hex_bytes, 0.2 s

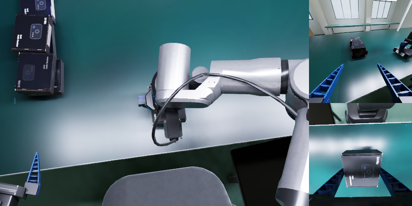R 35 985 207, 0 100 0, -99 0 -13, 93. L -339 887 62, 15 25 96, 99 -1 -15, 101. Camera 1037, 0 98 21, 100 0 0

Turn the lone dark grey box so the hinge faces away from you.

8027DB8077FC801A7E1F2800800800800800800000
